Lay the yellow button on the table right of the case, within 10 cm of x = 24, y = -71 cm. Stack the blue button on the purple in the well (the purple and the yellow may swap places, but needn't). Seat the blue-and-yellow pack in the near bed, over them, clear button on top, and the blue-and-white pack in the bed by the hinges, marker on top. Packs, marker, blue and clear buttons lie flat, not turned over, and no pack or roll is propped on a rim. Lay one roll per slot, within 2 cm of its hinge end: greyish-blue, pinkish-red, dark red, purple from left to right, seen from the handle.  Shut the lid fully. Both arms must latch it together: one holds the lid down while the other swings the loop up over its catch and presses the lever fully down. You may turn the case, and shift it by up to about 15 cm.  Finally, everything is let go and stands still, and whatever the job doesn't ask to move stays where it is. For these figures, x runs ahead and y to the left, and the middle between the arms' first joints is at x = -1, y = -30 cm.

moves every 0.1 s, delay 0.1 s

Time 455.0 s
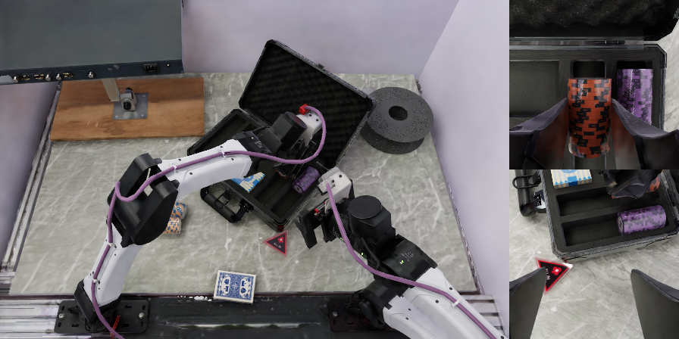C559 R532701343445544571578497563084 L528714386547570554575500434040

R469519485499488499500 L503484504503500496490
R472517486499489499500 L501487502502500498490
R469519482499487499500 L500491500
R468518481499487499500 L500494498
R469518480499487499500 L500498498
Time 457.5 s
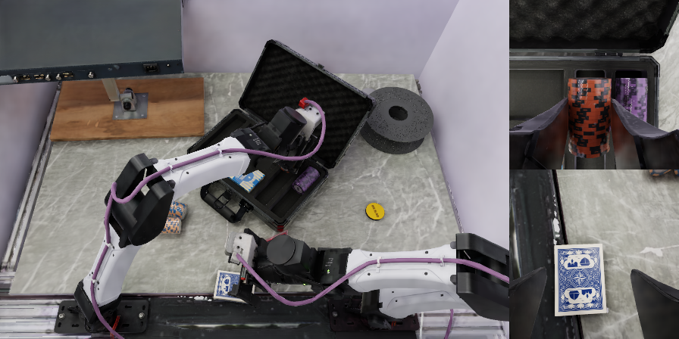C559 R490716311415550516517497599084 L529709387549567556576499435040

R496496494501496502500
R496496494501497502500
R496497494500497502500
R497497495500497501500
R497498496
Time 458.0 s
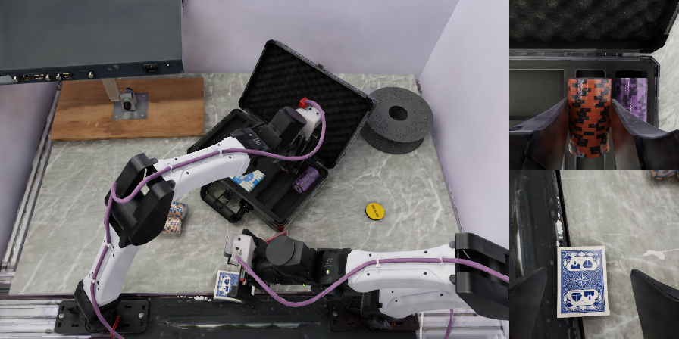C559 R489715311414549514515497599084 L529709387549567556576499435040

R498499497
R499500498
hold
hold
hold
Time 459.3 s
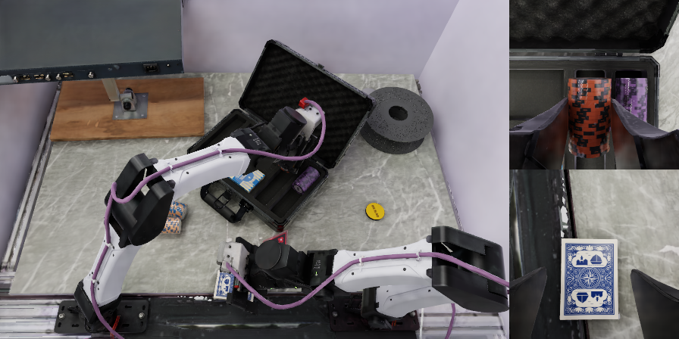C559 R489723308419557510511498599084 L529709387549567556576499435040

R499512500499501496500 L502527502497500504490
R500512501499501496500 L501530502496500504490
R501511501499501496500 L501533501496500505490
R501510501499501496500 L501533501496500505490
R501509501499501496500 L501534501496500505490
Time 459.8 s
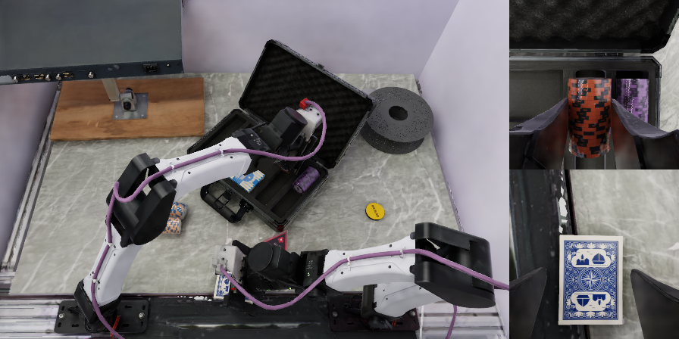C559 R488728308422562509511499599084 L529711387548567556576499435040

R502510501499502496500 L501533501496500505490
R502510502499502496500 L501531501496500505490
R503508501499502497500 L501528501496500504490
R502505501 L501525501497500504490
R502502501 L500523500497500504490
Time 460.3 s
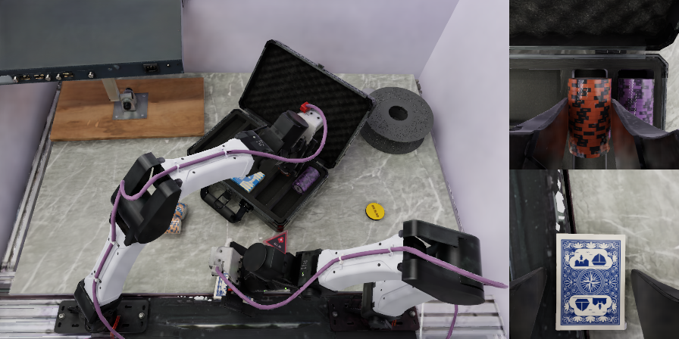C559 R488731308424565509511499599084 L529714387547569555576500435040

R502502501 L500523500497500503490
R502502501 L500523501497500503490
R502502501 L500523500497500503490
R502502501 L500521500497500503490
R502502501 L500514500
R502502501 L501504500
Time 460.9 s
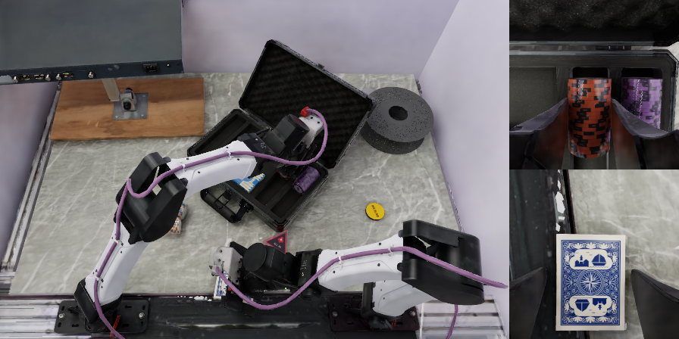C559 R488731308424565509511499599084 L529719387545571553576500435040

R502502501 L500503500
R502502501 L499503499
R502502501 L499503499
R502502501 L499503499
R502502501 L499503499
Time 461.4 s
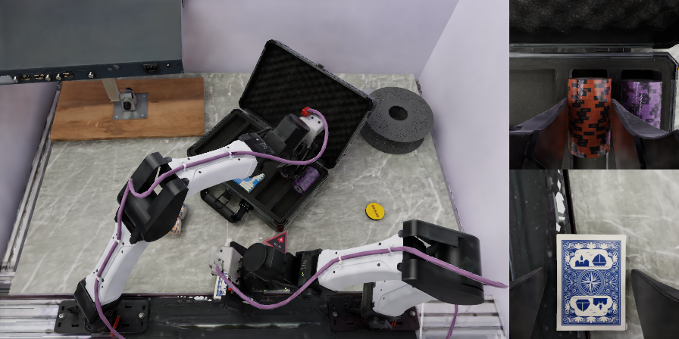C559 R488731308424565509512500599084 L529719388546571553576500435040

R502502501 L499503499
R502502501 L499503499
R502501501 L499503499
R502501500 L499502499
R502501500 L499502499
R502501499500499499466 L499502499500501501515
R502501500500500499466 L499502499500500501515
R501501499500499499475 L499502499500500501513
R501501499500499499487 L499502499
R501501499500499499487 L499502499
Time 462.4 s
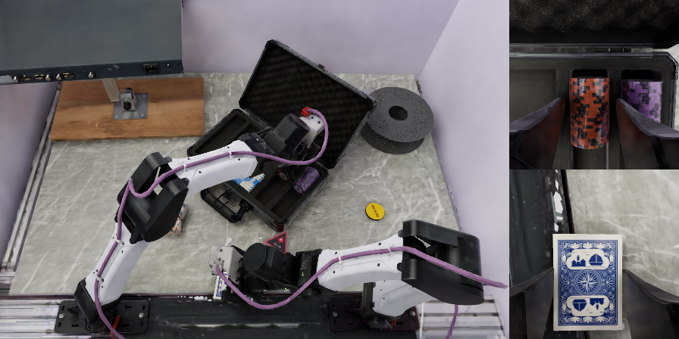C559 R488731308425565510512500599064 L529719388546571553576500435054

R501501499500499499487 L499502499
R501501499 L499502499
R501501499 L499489499501500499500
L499476499503500496500
R501501499 L498461499505500494500
L498447499506500492500
L490443495506496491500
L482447491506493492500
L468462484503486494500
L459477481501480495500
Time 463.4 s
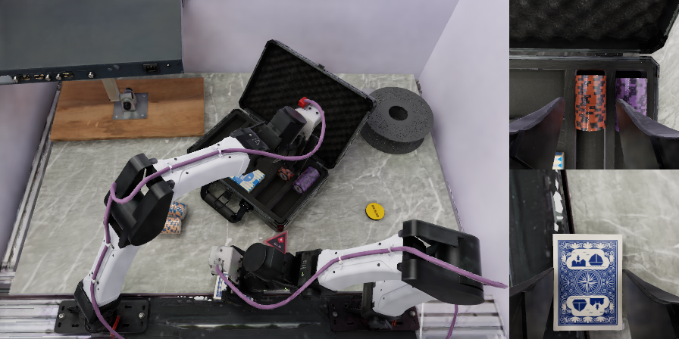C559 R488731308425565509512500599065 L528708387549566557577499436054

L465486486500482496500
L464488486500480496500
L464487484501479495500
L465489483501480496500
L462486481501479495500
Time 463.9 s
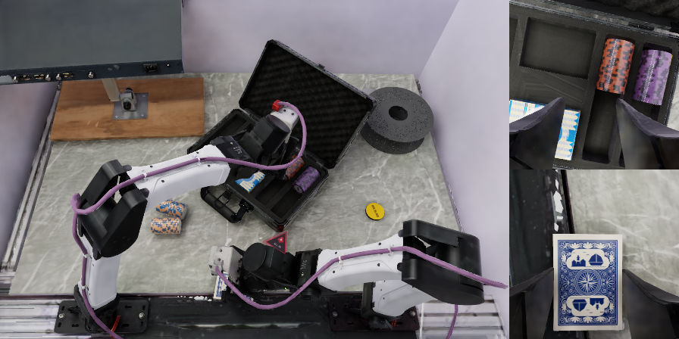C559 R488731308425565509512499599065 L514707381537567564588497453054

L461486481501477495500
L462491482500479496500
L458493480500478497500
L455496478499477498500
L457499478499479499500
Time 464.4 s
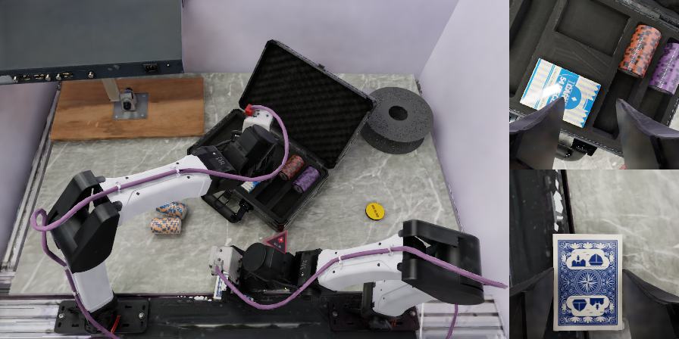C559 R488731308425565509512499599065 L503703376526566571596491473054

L454499477498478500500
L452501476498477500500
L455503477498479501500
L452505475498478501500
L450506475498477500500
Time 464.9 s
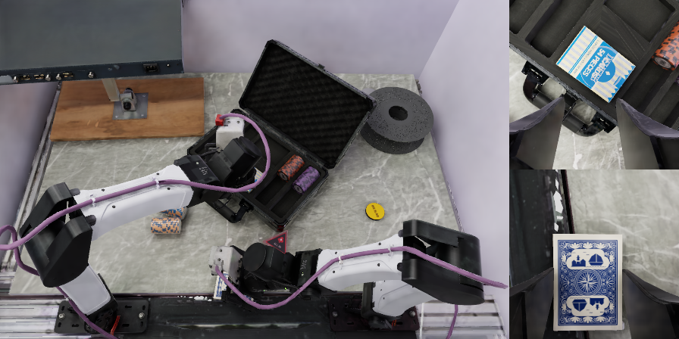C559 R488731308425565509512499599065 L491703369511567573599488496054

L453508477499479501500
R501495500501500502490 L450509476499478501500
R501489500501500504490 L449510475499477501500
R501487500501500505490 L453510477498479502500
R499476500502501510490 L450511476498478503500
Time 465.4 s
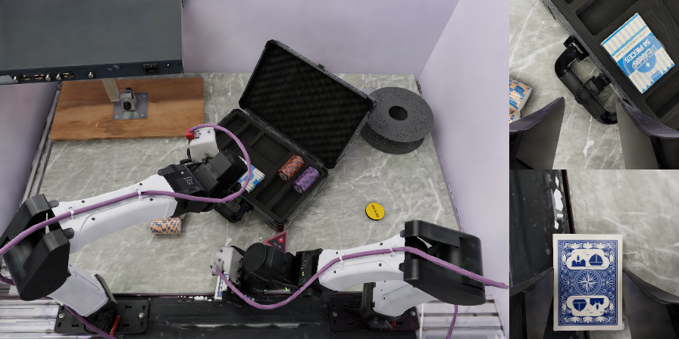C559 R489730308425566509511499599065 L478705363497569572597485518054

R496465501503501515490 L449512476498477503500
R494464501503501517490 L450514476498479504500
R493463504503501517490 L447514475499478503500
R493467506503502515490 L445513475499477503500
R494473507502502512490 L449512478499479504500
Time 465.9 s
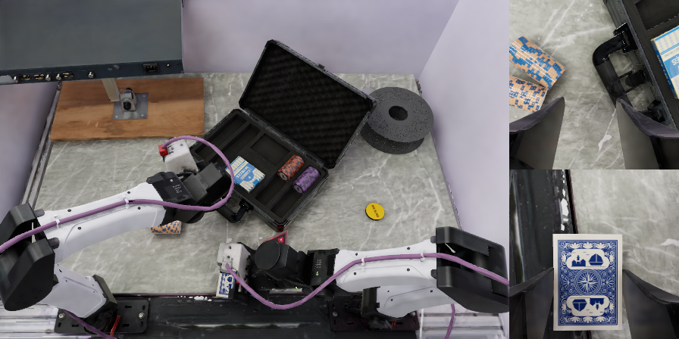C559 R490722308420559510511498599065 L466709356484572567591483539054

R496473515502503510490 L446512477499478504500
R499474525502505508490 L444513477499477504500
R501471536502507506490 L451512479499481505500
R499466541502507506490 L463506485500487506500
R494462537502506507490 L474503491500493507500
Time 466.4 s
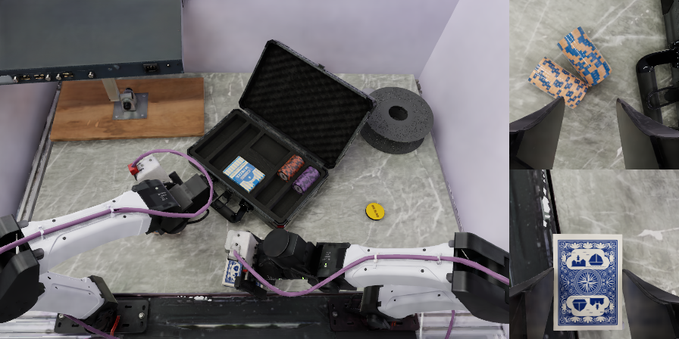C559 R494720315421560515518498598065 L454713350473575560580482558054

R493460538503505507490 L478503493500495507500
R495462538503505506490 L478503493500496508500
R497464541503505505490 L479503493500497508500
R498465545503506504490 L481502494500497507500
R498468545503506503490 L486501496500498505500
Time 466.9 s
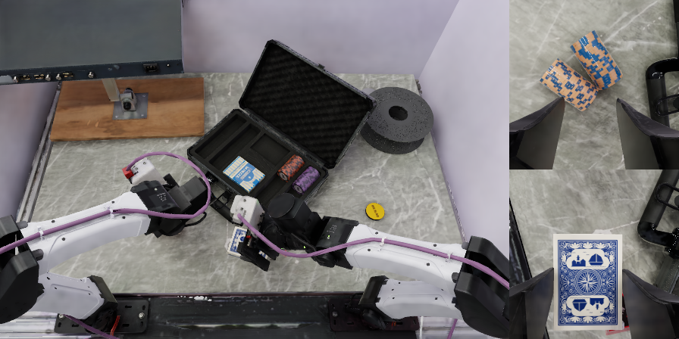C559 R497712330424561523528498596065 L451714348468574559577485561054

R499469546503506502490 L493499499
R496473533504503504490 L497499500
R497474534504503504490
R498475537504504504490
R499474547504506503490
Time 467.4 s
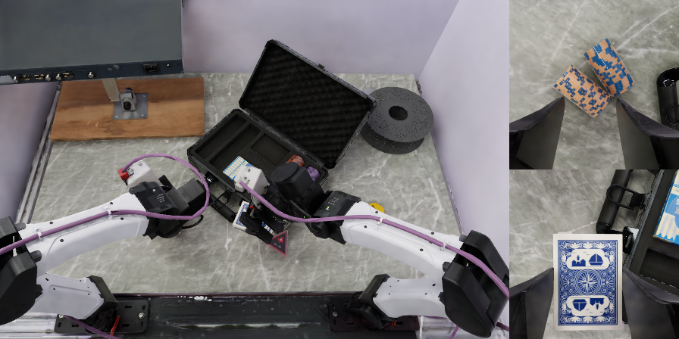C559 R500707343430565528536498593065 L448713348464573559577487563054

R497474542505505504490
R497476541506504504490
R498479542505504503490
R500480550505506502490
R498480543506505503490
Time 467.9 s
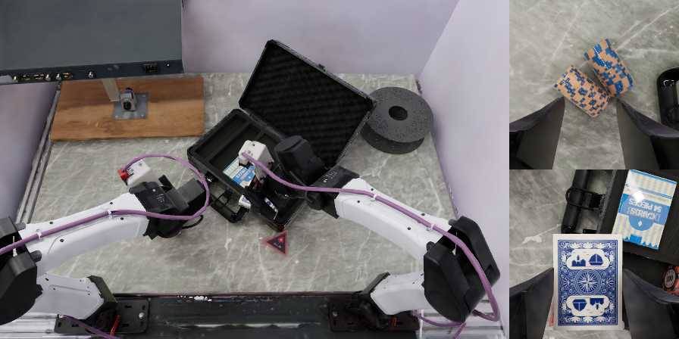C559 R504705357435569533543497590065 L448713348464573559577487563054

R498483543507505503490
R499486544507506503490
R501489553506507502490
R500488547507507503490
R501488547507506502490
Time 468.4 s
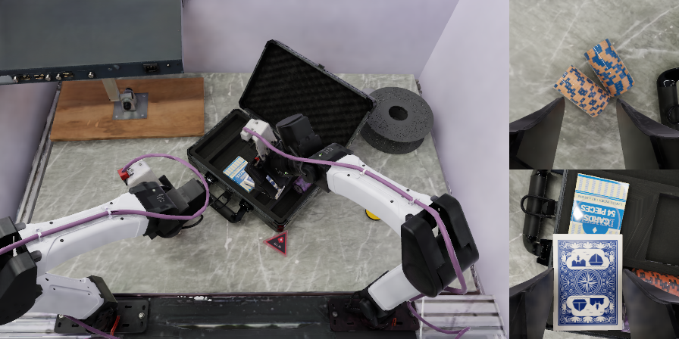C559 R507706371441572537550496586065 L448713348464573559577487563054

R501489548508507502490
R502490557509508501490
R502490550509508501490
R503491549509508501490
R502489547509507501490
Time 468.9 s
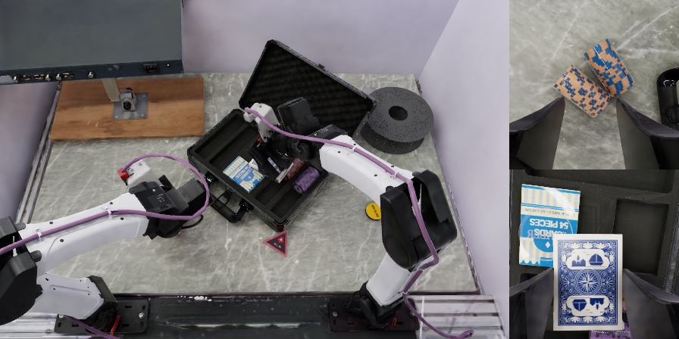C559 R509710383447575540556495583065 L448713348464573559577487563054

R502488550509507501490
R502487542509507501490
R502490535509506501490
R501491529508505502490
R500492530508505502490
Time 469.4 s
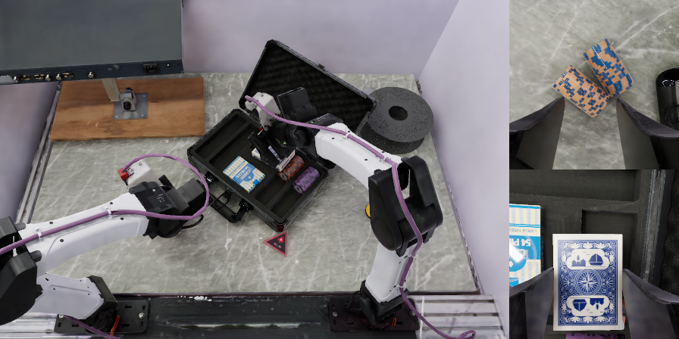C559 R511712393451576544560493579065 L448713348464573559577487563054

R500490530509504503490
R499489527509504503490
R497489524510503504490
R495489524510503504490
R495491524511503504490
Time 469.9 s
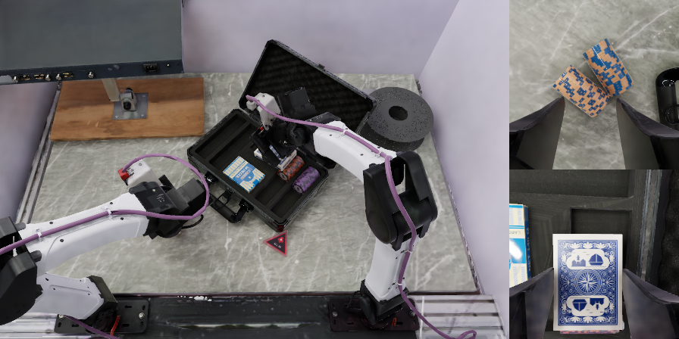C559 R512715395454577543562493578065 L448713348464573559577487563054

R495493523510503504490
R496493522510503504490
R496493520509502504490
R497493518509502503490
R498492517508503503490
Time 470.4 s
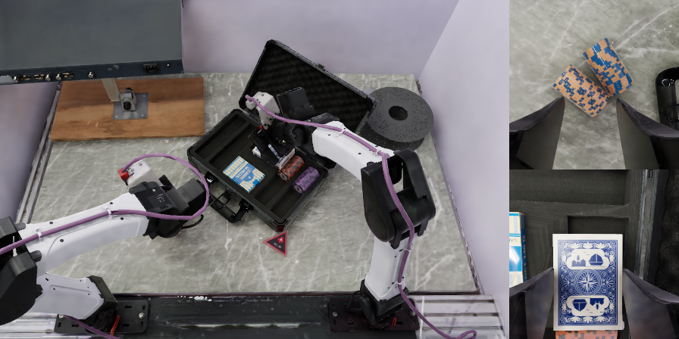C559 R512716397453576545562492578065 L448713348465573559577487563054

R498493517508503503490
R498493516508503503490
R498493516508503503490
R498493515507502503490
R499494512506502503490
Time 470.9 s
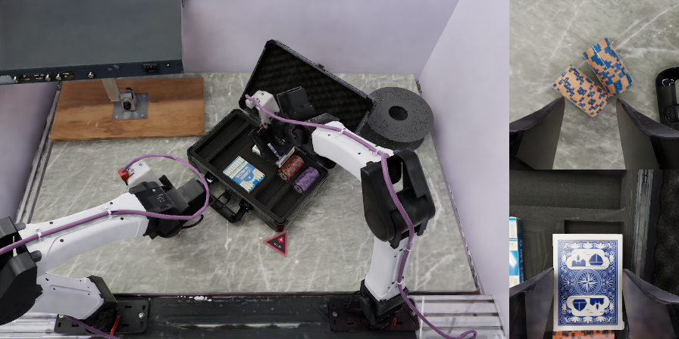C559 R511716398453575547562491578065 L448713348465573559577487563054

R498495509504501502490
R498496505503501502490
R498497502
R498498501
hold
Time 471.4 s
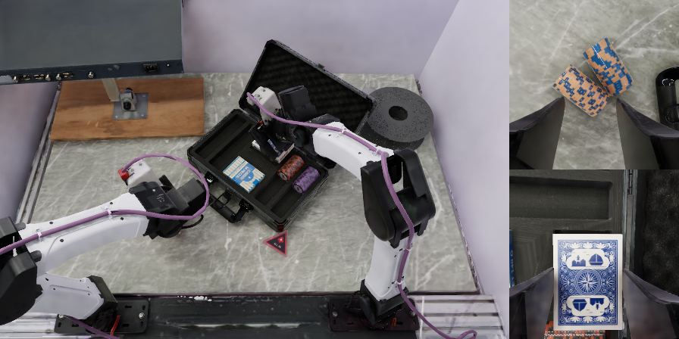C559 R511714401452571551563488576065 L448713348465573559577487563054

hold
hold
hold
hold
hold
L509499499500503500528
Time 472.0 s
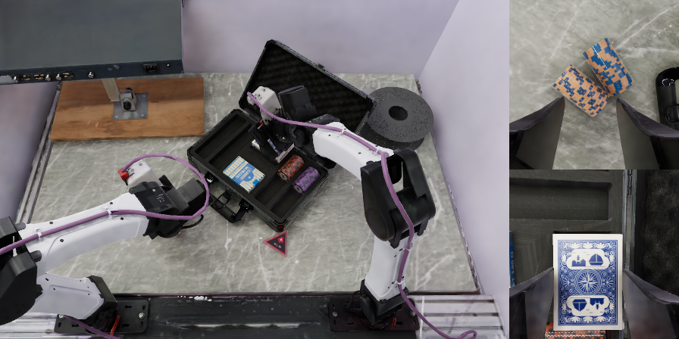C559 R511714401452571551564488576065 L448713348465573559577487563054

L517499498500505500527
L532497497500508500520
L542497496500511500500
L539497495500510500500
L538497494500509500500
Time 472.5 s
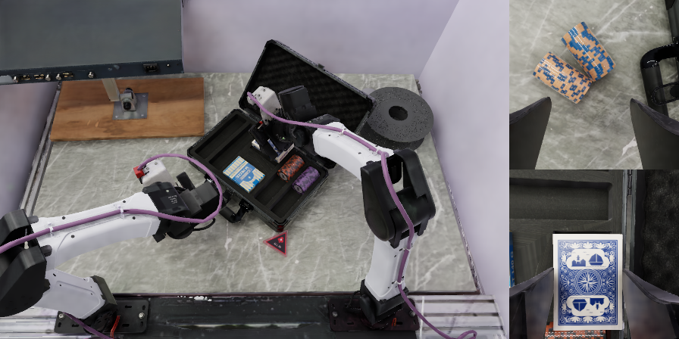C559 R511714401452571551564488576065 L457712348470573562582487555081

L539497494500509500500
L545496494500510500500
L534498494500508500500
L533498494500508500500
L535497494500509501500
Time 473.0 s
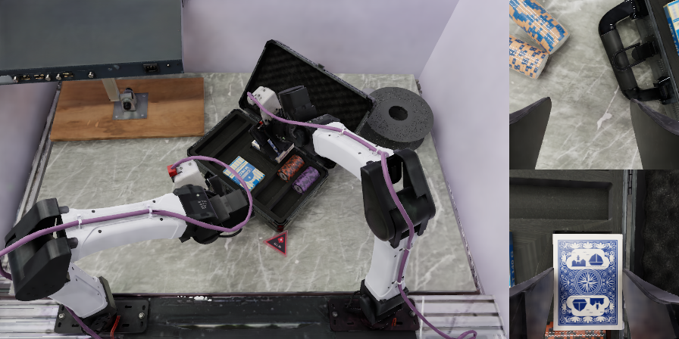C559 R511714401452571551564488576065 L473711346479573565589486544081

L544496494500511501500
L536498494500510501500
L534499493499510502500
L536498493499511501500
L546496493500513501500
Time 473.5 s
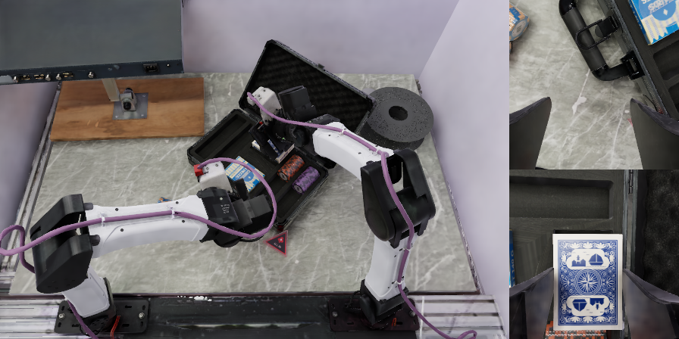C559 R511715401452571551564489576065 L487709345486572568593486534081

L537499492500511501500
R500500500 L538501493500511501500
R500502500 L540502493500512501500
R501503500 L544502494500512501500
R501505501 L541507493500512500500
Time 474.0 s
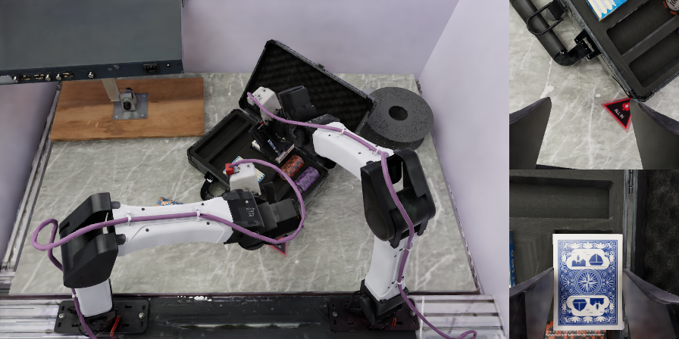C559 R511715401452571551564489576065 L502709344495572569597487521081

R501506500 L534511493499510500500
R501507500501501500490 L527513494499509500500
R501508500 L522509495500507500500
R501508500 L517510495500505499500
R501507501 L512510496500504499500
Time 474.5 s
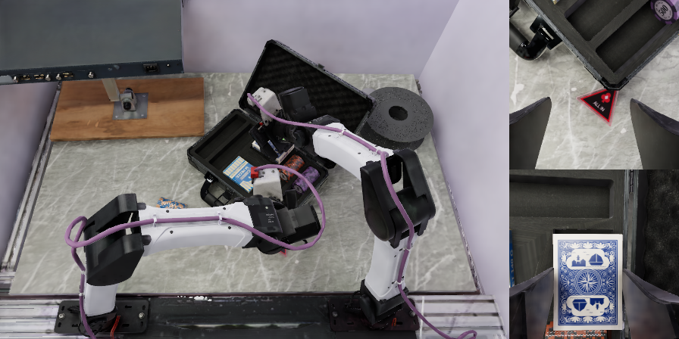C559 R511715401452571551564489576065 L511712343501573568599488512081

R501506502 L510511496500503498500
R500507501 L508513496
R500508501 L505516496
R501509500 L503520495
R501509500 L501522494499502502500
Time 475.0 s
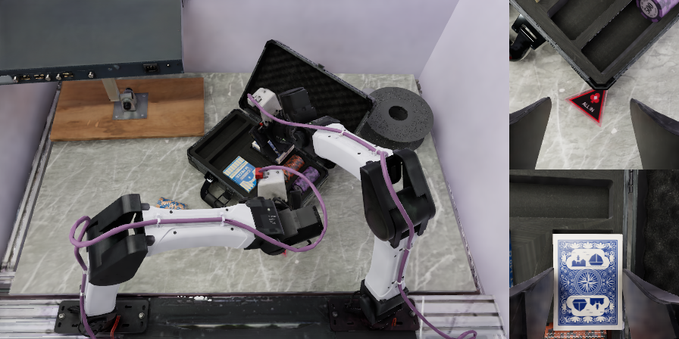C559 R511715401452571552564488576065 L515713343504572569598485510081

R501509500 L500519494499502502500
R500508500 L499515494
R501507501 L499512494
R501507500 L499511494
R501507500 L498511494
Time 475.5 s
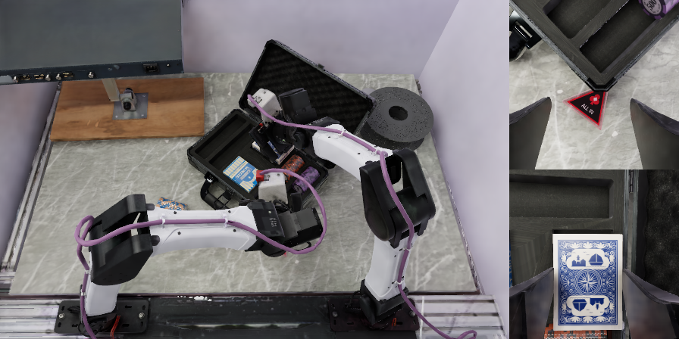C559 R511716401452571552564488576065 L515716343505572569598485509081

R500506500 L498509494
R500503501 L499506496
L500503498
hold
hold
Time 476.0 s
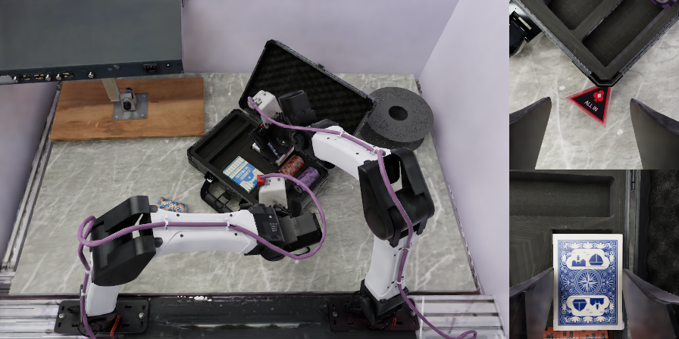C559 R512718401452571552564488576065 L515718342505573568599486508081

hold
L500490500501500498500
L500479500502500495500
L500464500503500491500
L499449501504500487500
L500449501504500487500
L495452502505501488500
L489462503505502491500
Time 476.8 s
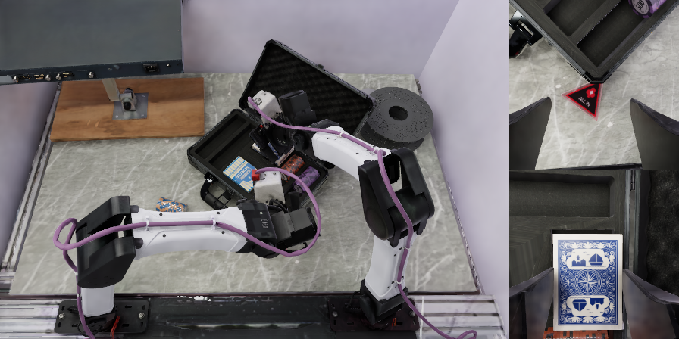C559 R512718401452571552564488576065 L515709341511571570597478507081

L477473506506505496500
L470475510507507497500
L464476514509509498500
L462477517510509499500
L462478517510511499500
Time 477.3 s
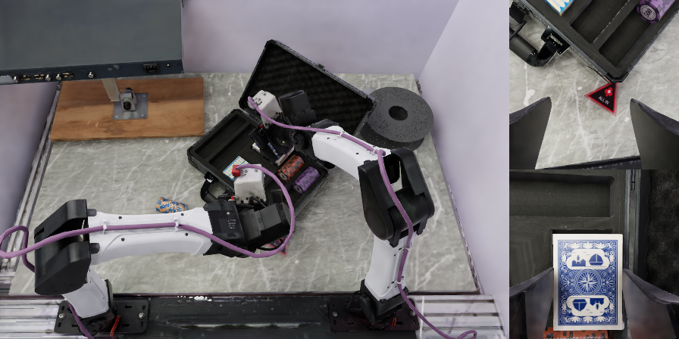C559 R512718401452571552564488576065 L504705342516567572598478499081

L463479516511512499500
R498500501 L463480516511513500500
R497500503 L464479516511513500500
R495500504501500500490 L465479516511513500500
R495500505 L465481515511514500500
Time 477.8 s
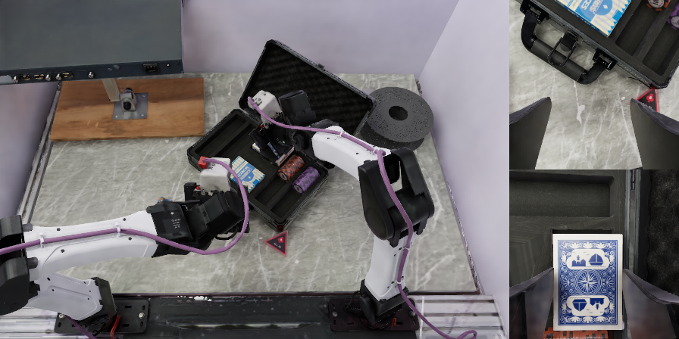C559 R512718401452571552564488576065 L486703346522561576597483485081

R496500506502500501490 L466482514511514501500
R497500505502500502490 L467483514511515501500
R498500504503500503490 L470483513511515501500
R498500503503500503490 L471484512511515501500
R498501502504500504490 L474484510510515501500
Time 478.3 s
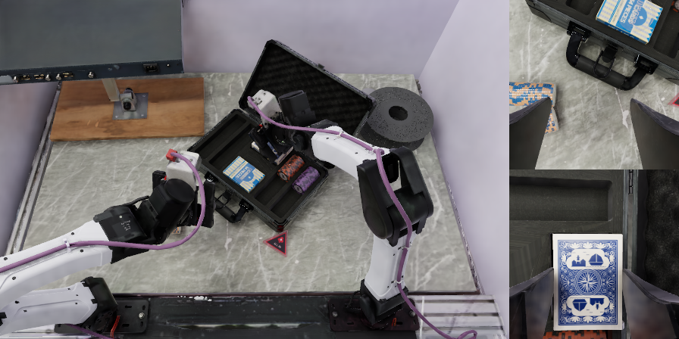C559 R511718402452569553565488575065 L468701351529555578595490472081

R498501500504500504490 L476484509510515501500
R498501499503500504490 L479485508510514501500
R498500498503500504490 L483486507509513501500
R497499498502500504490 L490487505508512500500
R497499496501500503490 L493486505508511499500
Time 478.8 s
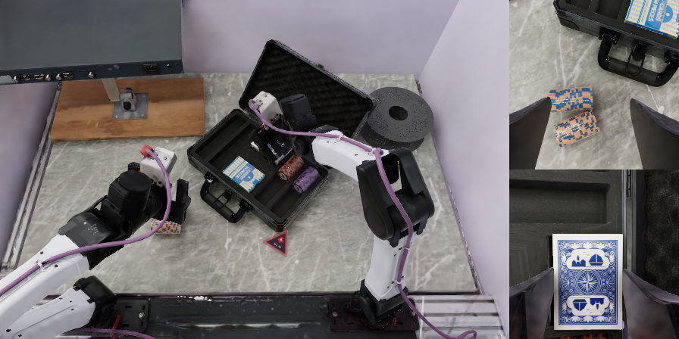C559 R511718402450566556565486574065 L456699354534551579592496462081

R496500495 L495487504507510499500
R495500494 L495487504507509498500
R497500495 L499486504506507498500
R497500494 L499488503506506498500
R496500493 L499488503506506498500
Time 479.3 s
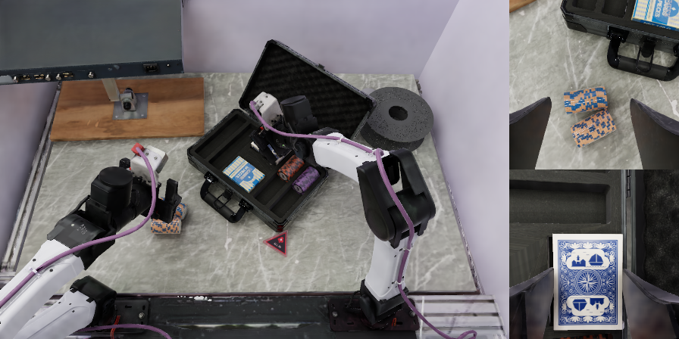C559 R511718402450565557565485574065 L452699355539550577589499455081

R496500493 L496488504506505497500
R495500492 L495487504506505497500
R495500492 L499488503506505497500
R495500492 L502488502505504497500
R495500492 L504489502505504498500
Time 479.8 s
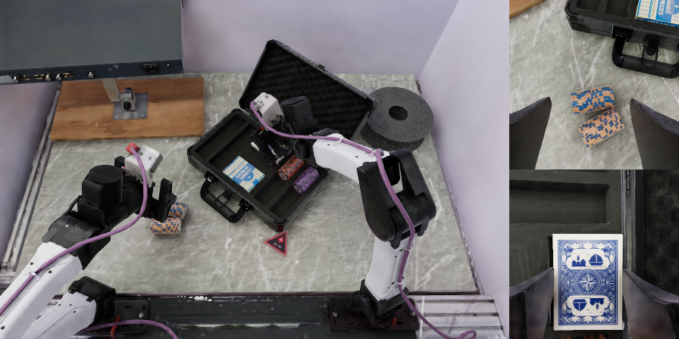C559 R511718402450565558566485574065 L449698356541549577588500452081

R495500492 L504488502505503497500
R495500492 L503488503505502497500
R496500493 L503488503505501497500
R496500493 L502489503504501497500
R496500493498498501490 L502491503503501498500
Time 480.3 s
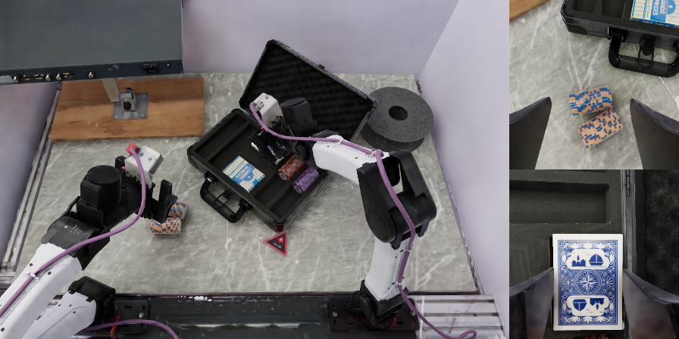C559 R511718402450564559567485573065 L450697356544547577587500450081

R496500494 L501494502
R497500494 L501496502
R498500496 L500497501
R498500496 L500498501
R498500496 L500498501
